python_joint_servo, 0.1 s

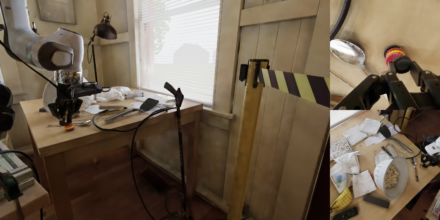R joints -87 24 61 -167 -43 165 -86, 284 11 41, -7 25 -97, -98 -22 2, 30. Camera -25 -707 283, 78 56 -28, 58 -81 0
arm.servo_j([-1.521, 0.417, 1.065, -2.922, -0.743, 2.885, -1.502])
arm.gripper.move(0.030)

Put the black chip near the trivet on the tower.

arm.servo_j([-1.490, 0.430, 1.028, -2.909, -0.786, 2.902, -1.471])
arm.gripper.move(0.015)
